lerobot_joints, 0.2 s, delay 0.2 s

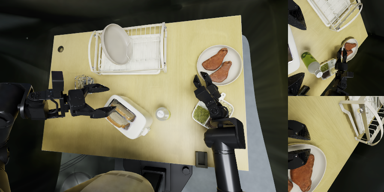R joints 9 -25 2 -100 8 17 22, 506 -292 46, 81 23 -53, 47 -80 37, 20. L joints -38 59 -28 -127 107 67 12, 360 57 297, 19 -74 -65, -77 -52 36, 92. Camera 300 -199 852, 12 24 -97, 3 -97 -23
{"right_j1.pos": 9.3, "right_j2.pos": -24.9, "right_j3.pos": 1.7, "right_j4.pos": -99.9, "right_j5.pos": 8.1, "right_j6.pos": 17.4, "right_j7.pos": 22.1, "right_grip.pos": 22, "left_j1.pos": -38.4, "left_j2.pos": 58.7, "left_j3.pos": -28.2, "left_j4.pos": -127.2, "left_j5.pos": 107.1, "left_j6.pos": 67.2, "left_j7.pos": 12.2, "left_grip.pos": 100}

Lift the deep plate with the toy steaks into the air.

{"right_j1.pos": 7.4, "right_j2.pos": -24.8, "right_j3.pos": 2.4, "right_j4.pos": -93.9, "right_j5.pos": 8.1, "right_j6.pos": 13.1, "right_j7.pos": 21.5, "right_grip.pos": 22, "left_j1.pos": -38.4, "left_j2.pos": 58.7, "left_j3.pos": -28.2, "left_j4.pos": -127.2, "left_j5.pos": 107.1, "left_j6.pos": 67.2, "left_j7.pos": 12.2, "left_grip.pos": 100}
